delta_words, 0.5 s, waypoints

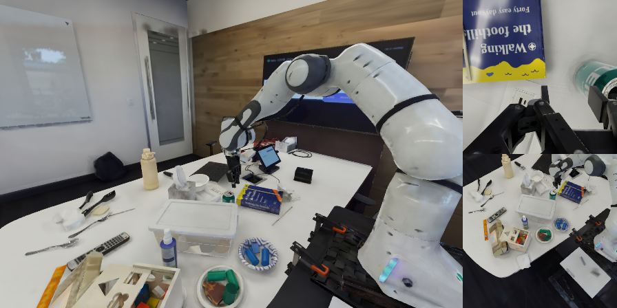R 38 474 894, 14 99 -6, -42 1 -91, 47. Camera 621, 1 32 95, 100 -3 0

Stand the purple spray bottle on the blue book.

R left 40 up 26 near 83 cw 2 tipleft 1 open 19
